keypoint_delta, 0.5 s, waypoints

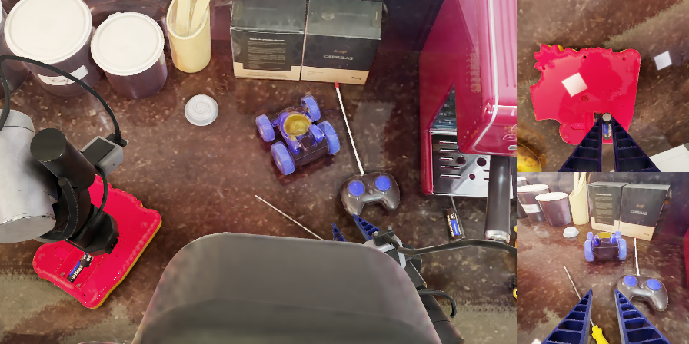R 126 862 236, -38 34 86, 91 0 41, 31. L -230 857 214, 8 100 5, 88 -5 -48, 13. Camera 931, 0 94 34, 100 0 0

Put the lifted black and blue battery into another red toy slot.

R500500500495500498504500502 L481506495481502510504499499
